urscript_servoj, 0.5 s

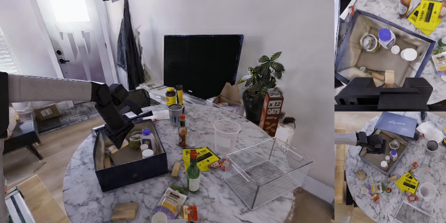R joints 9 110 89 -51 0 19, 391 76 151, 31 5 -95, -16 -98 -10, 22. Camera 131 -427 554, 67 58 -45, 63 -78 -6
servoj([0.1565, 1.9143, 1.5527, -0.8825, 0.0049, 0.3369])
rq_move(178)

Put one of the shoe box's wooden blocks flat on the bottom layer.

servoj([0.0027, 1.7242, 1.3671, -0.9304, -0.1306, -0.1288])
rq_move(255)
